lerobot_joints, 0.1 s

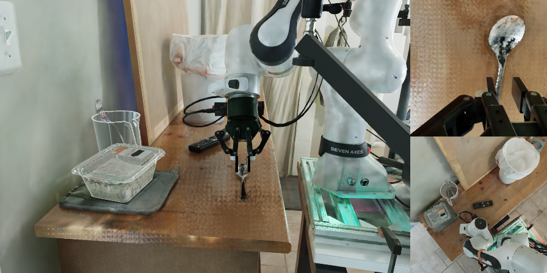R joints 47 -21 -19 -170 41 152 -101, 269 220 40, -7 42 -91, -100 -8 4, 24. Camera 215 1003 356, 17 -94 -29, -98 -18 0
{"j1.pos": 47.4, "j2.pos": -21.4, "j3.pos": -18.7, "j4.pos": -170.2, "j5.pos": 41.5, "j6.pos": 151.9, "j7.pos": -100.6, "grip.pos": 28}

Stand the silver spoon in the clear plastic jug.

{"j1.pos": 51.2, "j2.pos": -16.9, "j3.pos": -20.5, "j4.pos": -169.5, "j5.pos": 46.9, "j6.pos": 154.7, "j7.pos": -105.3, "grip.pos": 27}
